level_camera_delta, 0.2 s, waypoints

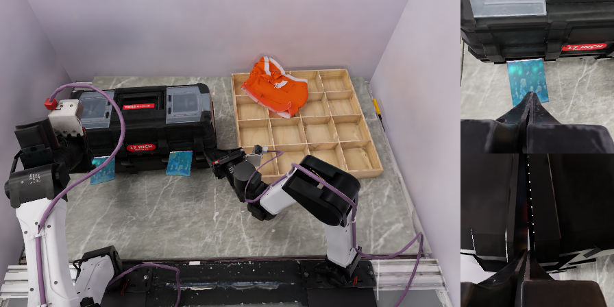R -49 826 518, -44 8 89, 6 100 -6, 3. L -328 689 415, 1 61 79, 100 -6 4, 0. Camera 949, 2 85 52, 100 -2 0

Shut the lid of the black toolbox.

R505502485502503504500 L493473512514502506500
